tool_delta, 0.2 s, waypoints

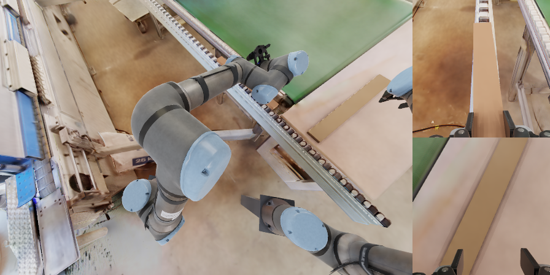R 720 523 323, 17 94 30, 87 0 -49, 65. L 146 571 556, -42 71 56, 81 1 59, 35. Camera 773, -7 94 35, 100 8 0

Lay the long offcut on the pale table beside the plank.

R500500500500500500501 L503500497500500499478
